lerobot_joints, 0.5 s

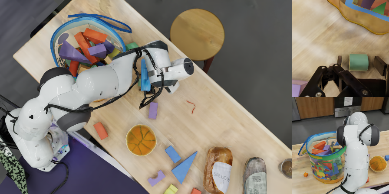R joints -24 29 -10 -101 18 98 17, 222 460 14, -48 -32 -82, -53 85 -2, 70. Camera 421 216 1436, -10 14 -99, 85 53 -1
{"j1.pos": -24.0, "j2.pos": 28.9, "j3.pos": -9.6, "j4.pos": -101.4, "j5.pos": 17.7, "j6.pos": 97.8, "j7.pos": 16.8, "grip.pos": 79}

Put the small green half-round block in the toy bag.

{"j1.pos": -24.2, "j2.pos": 28.4, "j3.pos": -9.4, "j4.pos": -101.7, "j5.pos": 18.1, "j6.pos": 97.9, "j7.pos": 15.5, "grip.pos": 75}
